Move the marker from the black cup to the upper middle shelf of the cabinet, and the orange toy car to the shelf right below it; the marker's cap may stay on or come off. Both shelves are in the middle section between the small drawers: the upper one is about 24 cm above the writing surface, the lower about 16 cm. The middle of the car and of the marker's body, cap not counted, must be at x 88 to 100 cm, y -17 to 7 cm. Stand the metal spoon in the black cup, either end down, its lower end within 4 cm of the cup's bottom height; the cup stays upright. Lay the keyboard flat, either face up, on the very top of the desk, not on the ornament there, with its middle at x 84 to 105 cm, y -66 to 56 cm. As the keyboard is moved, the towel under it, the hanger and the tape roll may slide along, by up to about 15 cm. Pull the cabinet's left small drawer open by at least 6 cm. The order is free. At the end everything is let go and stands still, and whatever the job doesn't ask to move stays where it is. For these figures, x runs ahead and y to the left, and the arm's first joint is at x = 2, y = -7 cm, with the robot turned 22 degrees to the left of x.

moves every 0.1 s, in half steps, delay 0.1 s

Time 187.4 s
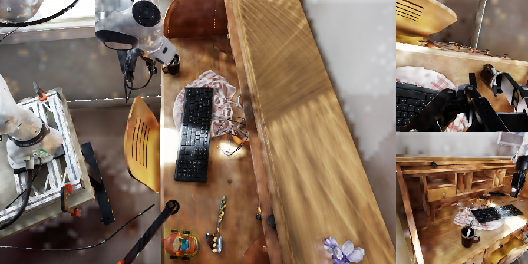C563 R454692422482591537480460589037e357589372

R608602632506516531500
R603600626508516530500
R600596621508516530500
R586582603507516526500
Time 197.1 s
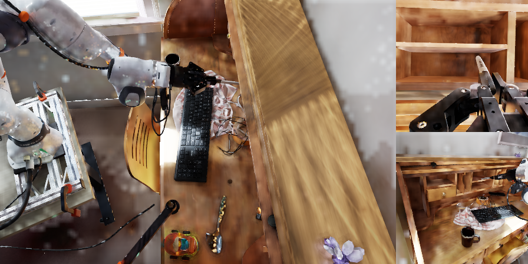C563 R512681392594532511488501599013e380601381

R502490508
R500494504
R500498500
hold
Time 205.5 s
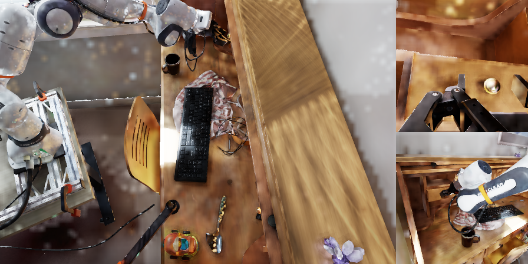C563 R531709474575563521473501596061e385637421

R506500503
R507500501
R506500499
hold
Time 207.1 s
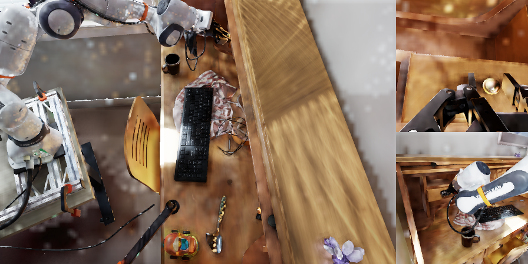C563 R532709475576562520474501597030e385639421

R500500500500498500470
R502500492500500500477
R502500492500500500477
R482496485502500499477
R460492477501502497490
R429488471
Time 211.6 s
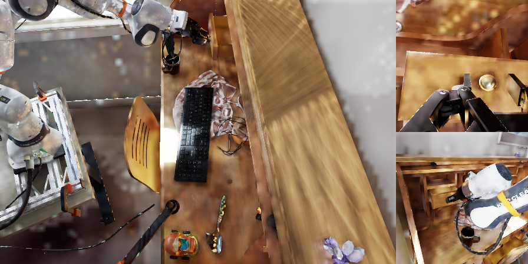C563 R508708474576561520475499597049e368623424

R418482452495508503500
R415492414489502509508
R421502379485494513508
R437518338479488519513
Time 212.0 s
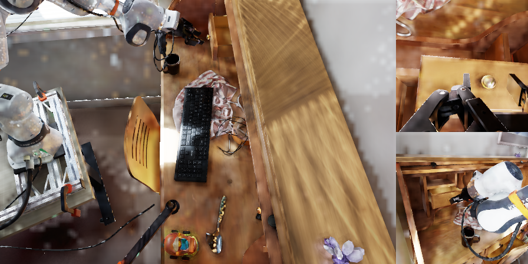C563 R499707467576563517477501597058e364617421

R449528315476484523506
R453534311474482524512
R454534315474480524506
R451534323474480524513
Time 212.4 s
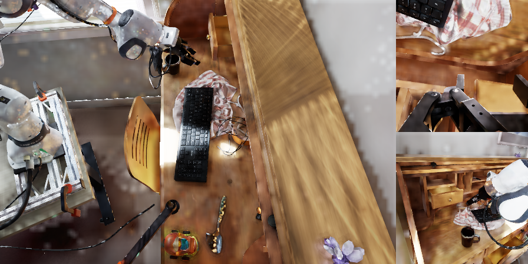C563 R496713439568572512472510596068e368606408

R451538330474480524509
R451540330476482523514
R450540329477484520507
R451538326480488518510
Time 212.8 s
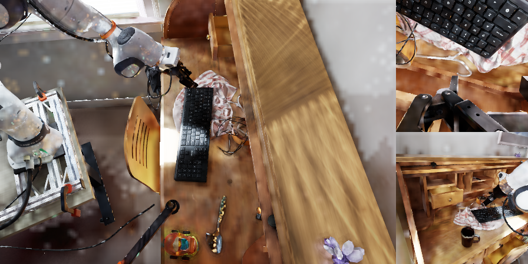C563 R492717413561579507465518592085e372600392

R450536324481490515500
R452532325483492514500
R452528325485494511500
R454524324488496507500
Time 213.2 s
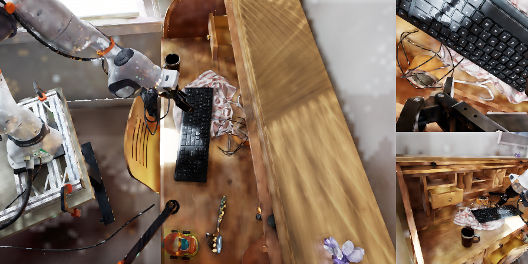C563 R488722387556583502462523590087e373596378

R454520324490498506500
R454520324490500503500
R455518326494502501500
R456524327499506498500
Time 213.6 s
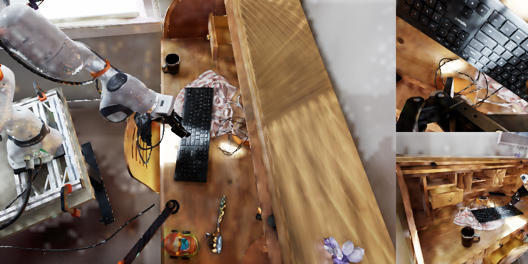C563 R484723360556583498463527589087e373595364

R457530329504508495500
R458538331511514491500
R463548335515518487500
R468556341521522484500
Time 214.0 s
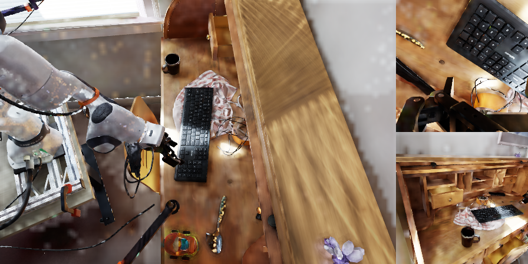C563 R478723331560580495469529591087e372596348

R475562345524524482500
R478562347527526475500
R479560344530528472500
R475562342533532465500
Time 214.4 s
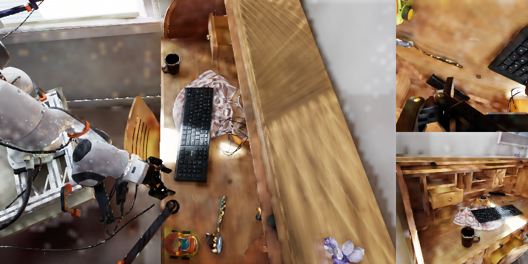C563 R473727306569572493485523596087e372603331

R471562342534532463500
R472564348534532463500
R473564354534530463500
R479560377530524467500
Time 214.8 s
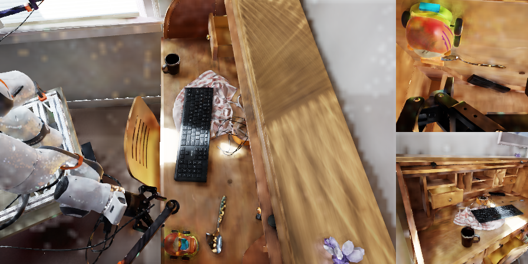C563 R467731281580558488507511599087e371615314

R485556396526520472500
R491548427520514478500e471592420
R494540453516510484500e470574439
R491528480510506494500
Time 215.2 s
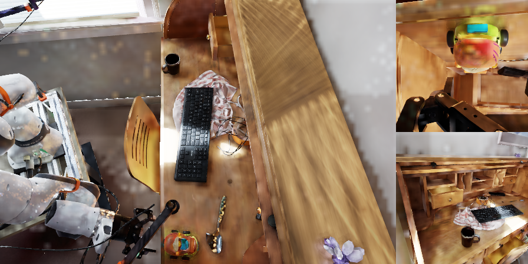C563 R464734266586549483519501598087e367625302

R484520495504504503500
R485520506501500506500
R488520511501500506500e497500499
R488522511501500506500
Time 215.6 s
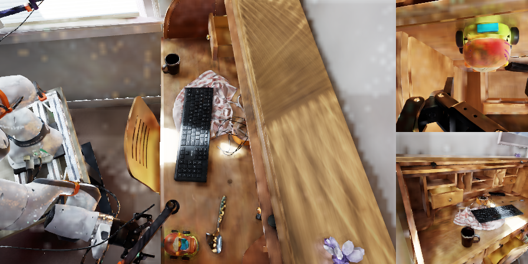C563 R464733264586547482520500598087e365628300

R485524511502500508500
R483528510502500508500
R480530509503500510500
R483528507502500508500
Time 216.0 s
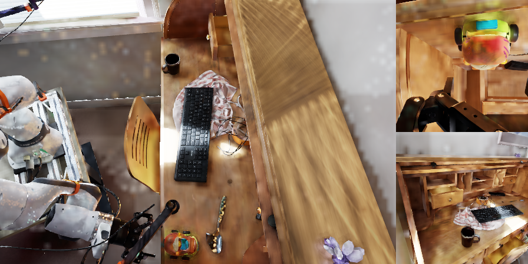C563 R464734265586548482520500598087e364628300

R489522504501500506500
R494512501
R497506499
hold
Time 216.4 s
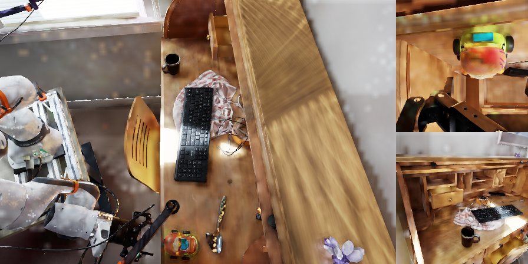C563 R462736266585550482520500598087e364628299

hold
hold
R504500500
R504500500
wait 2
R503498498
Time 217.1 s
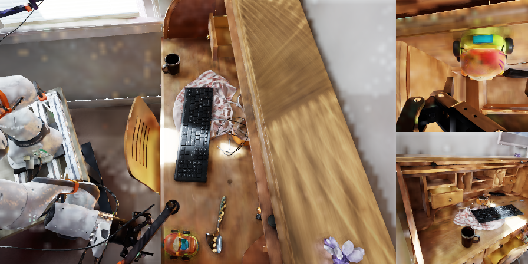C563 R462737266585550483520500598087e364628300

R503498496
R503498496
hold
hold
hold
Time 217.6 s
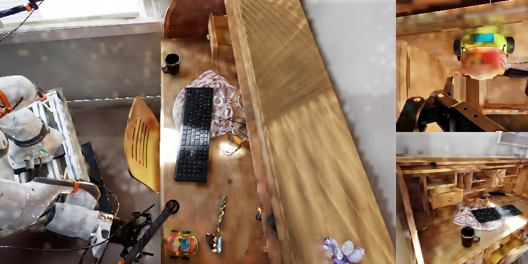C563 R462736265585550482520500598087e365628300

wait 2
R513510495
R528520489
R547534485499502498500
R559544483
R566552486e519574473
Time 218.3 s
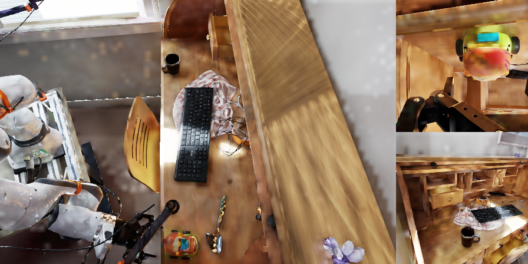C563 R466738264584551481521501598087e366630299

R567554485e516580471
R557546487
R545536486
R528524493
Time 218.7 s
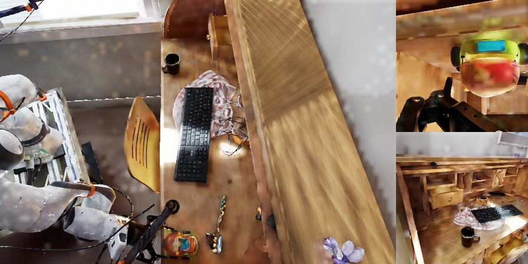C563 R474744263584551482521501598087e370636298

R519516501501500497500
R511510503
R508506502
R507506501
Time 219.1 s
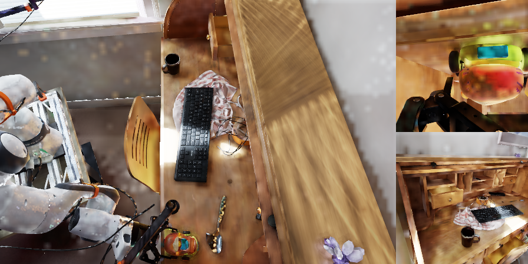C563 R476746263584550482521500598087e370639297

R506506499
R504506500
R504506500
R502506499
R499504498
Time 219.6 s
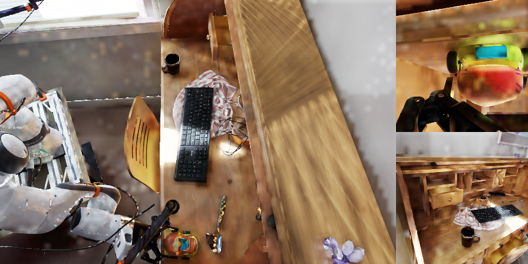C563 R477746263585550482521500598087e370640297

R498502497
R496498497
R499498498
hold
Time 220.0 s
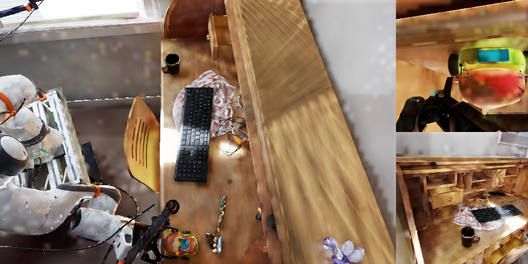C563 R477747263585550482521500598087e370641296

hold
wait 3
R499500503501498502460
R499500503501498502460
R501498502500500500460
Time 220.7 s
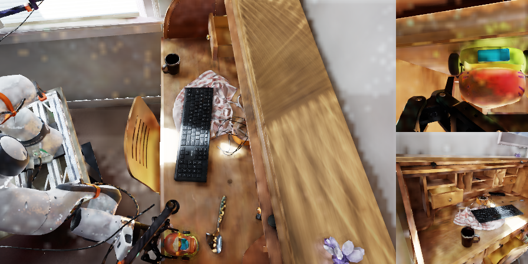C563 R477747263585550482521500598075e370641296

R500498500500500500460
R500498500500500500460
R500498500500500500460
R500498500500500500460e490502494
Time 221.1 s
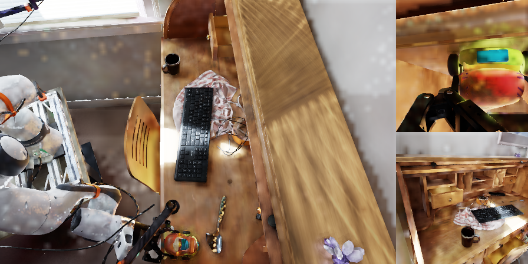C563 R477747263585550482521500598074e370641296

Re489502492
R494480506502500503490
R486460512503500505490
R485436527503502505490
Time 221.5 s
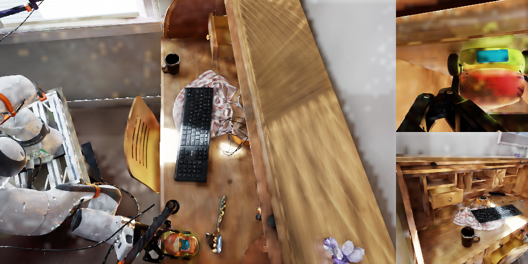C563 R477746263584551482521499598074e369639296

R484414541500502509490
R493406570497502511490
R501408596496500514490
R515416629494498515490
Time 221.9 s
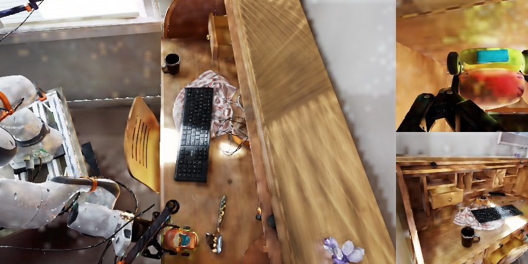C563 R479735269584552482521500598074e370629302

R526422653493496516490
R532428663493496516490
R535430664494496515490
R535432657496496514490
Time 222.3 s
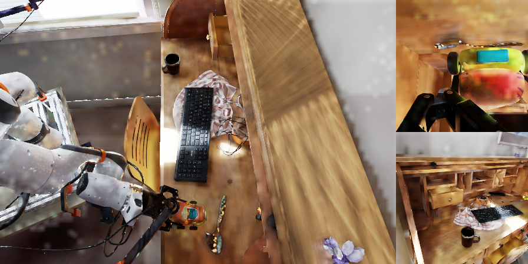C563 R487726293582556484517503599074e376617316

R536434650498496513490
R539436643499494510490
R545438642499494507490
R553442640501494506490
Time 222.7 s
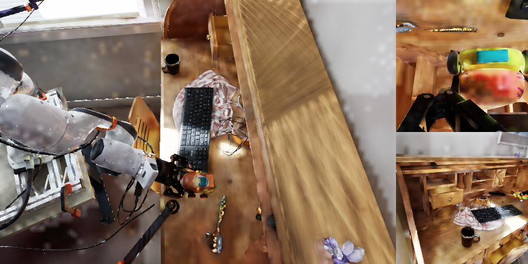C563 R496718317580559489512502599074e381608332

R558446640500494504490
R563450641501492502490
R570452642499492498490
R570460642499494494490e530500591
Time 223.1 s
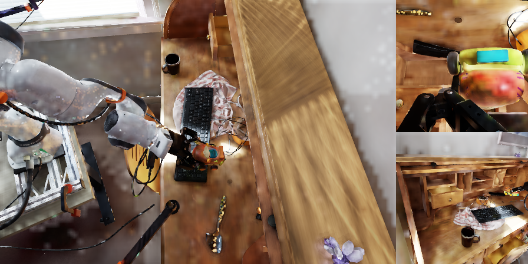C563 R505712340580560494507501600074e383605345

R570468644498494492490
R568480645498494488490
R571488646496494484490
R567494636495496482490
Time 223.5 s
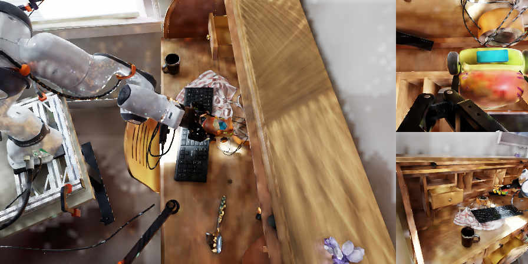C563 R514708366582557499501500600074e388606357

R566498626495498482490
R557500606496498484490
R551496586497498486490
R538492555498500488490
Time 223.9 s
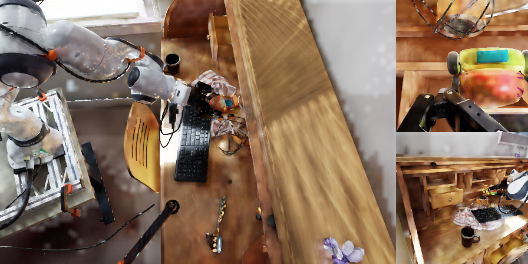C563 R520708387585553504496500600074e393610366

R527490531497500490490
R509488509499500494490
R496484497500500496490
R494486494
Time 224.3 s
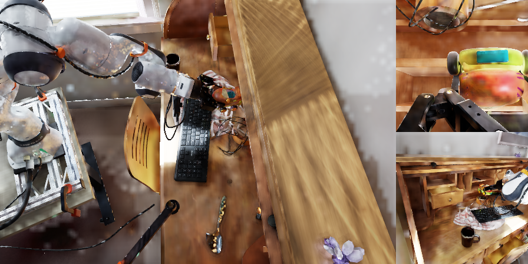C563 R522707392586551505494500600074e395612369

R494486494
R494486494
R494486494
R494490494
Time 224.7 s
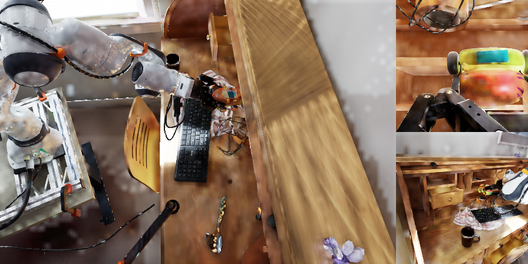C563 R522706392586551505494500600074e395612368

R494492497
R495494498
R496496500
hold
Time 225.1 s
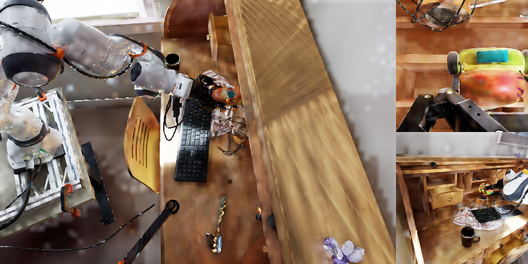C563 R522706391587550505494500600074e395612368

hold
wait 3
R520508503501504497490
R540514505499508494490
R558514506498510492490
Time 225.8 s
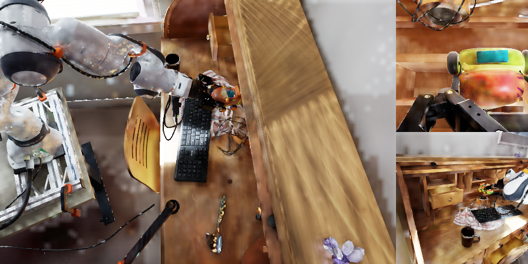C563 R522705391587550505494500600074e395612369

R575518506499512494490
R584518506499510494490
R588518506498506497490
R589520503
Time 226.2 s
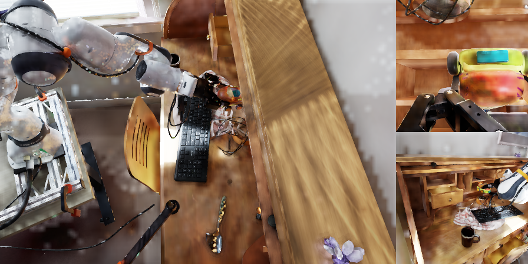C563 R529705392588547502498499600074e398616371

R589520503
R589518503
R586518507
R586518509
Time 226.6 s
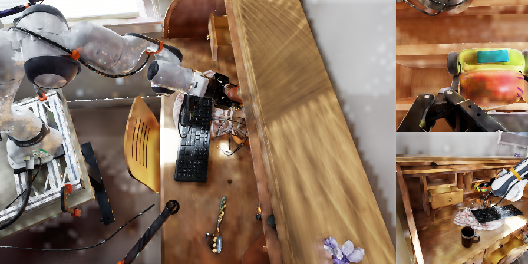C563 R539705391588547502499499600074e401622373

R586520511
R577518510
R569516509
R551512508
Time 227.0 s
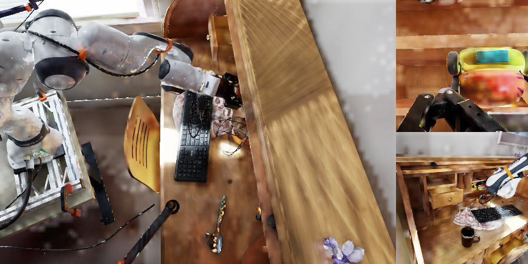C563 R547705392588547501499499600074e404626376

R536508507
R525508509
R518512508
R517512509
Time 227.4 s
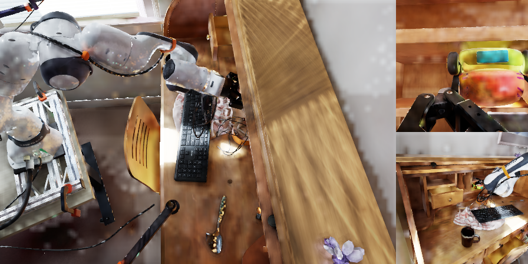C563 R550705392588547501499499600074e405629378

R517512509
R517512509
R517512509
R516510507
R512506505
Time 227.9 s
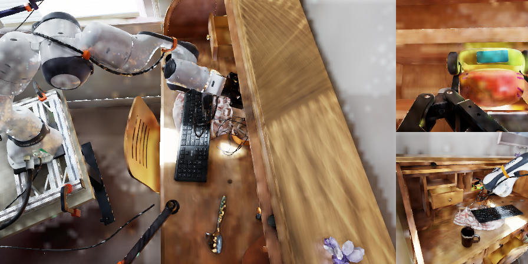C563 R551706393588548501499500600074e405630379

R510502501
R505500497
R503498496
R498498497
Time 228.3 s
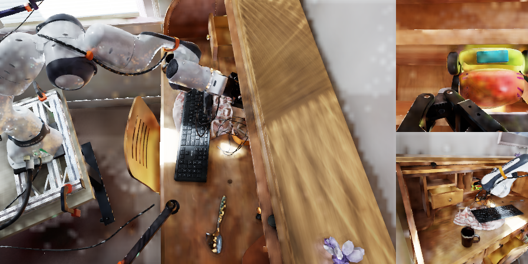C563 R552706393588547500499501600074e406632380

R497498499
R496500500
R496500500
R496500500
R496500500
R496500500
R496500500
R496500500
R496500500
R496500500
R496500500
R496500500
R497498499
R497498499
R497498499
R497496499502500499514
R497496499502500499514
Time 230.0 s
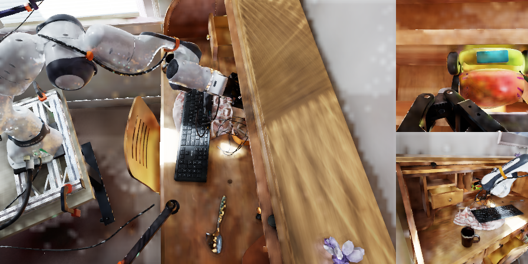C563 R552707393588547501499500600074e406632379

R497496499502500499514
R497498499499500498509
R476498498
R456496495
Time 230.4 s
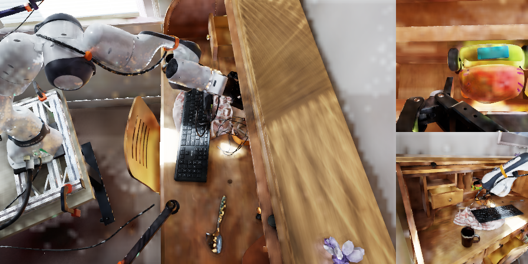C563 R551705393588547501499500600088e405630378

R424488492
R398482491
R395480488505500504500
R398484486511500508500
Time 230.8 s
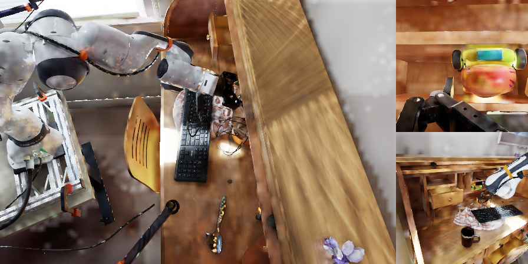C563 R541704392589546500500500600088e402623374

R415490463526506518486
R430496441538510527486
R454508402554518539473
R473516375567524545483
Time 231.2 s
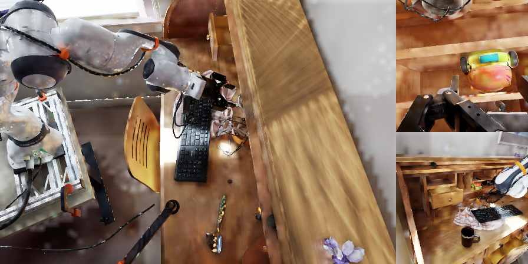C563 R531703386584555504505485599073e396613365

R489522350570532548468
R501526341570538548476
R500538337565546546475
R501544341560550546485
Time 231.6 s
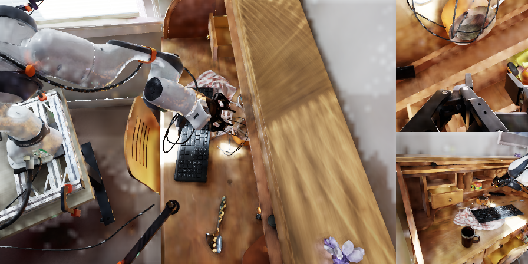C563 R527707361569572512529458586039e390608353

R495554347547556547493
R488562348537560546500
R489572350523564545500
R491582354514568545500
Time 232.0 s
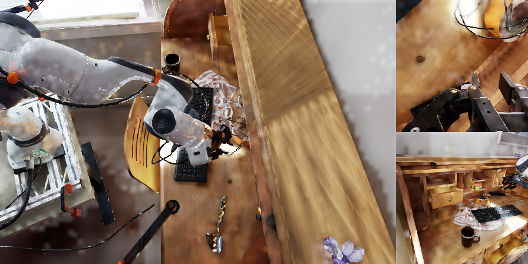C563 R522716336553584511562453564032e390609350

R497590352503574542500
R503594349494578538500
R509592353484582532500
R514584357477584529500
